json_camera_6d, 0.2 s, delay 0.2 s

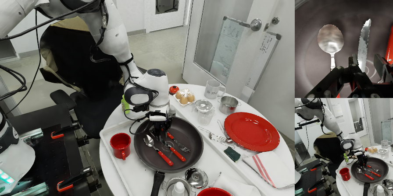R 70 185 895, 10 83 54, 78 -40 47, 33. Camera 751, 0 -77 -64
{"arm": {"position": [0.070, 0.185, 0.895], "rotation": [-0.612, -0.376, 0.696, 0.784, -0.404, 0.471], "gripper": 0.033}}

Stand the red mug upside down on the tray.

{"arm": {"position": [0.026, 0.173, 0.835], "rotation": [-0.559, -0.567, 0.605, 0.826, -0.443, 0.348], "gripper": 0.034}}
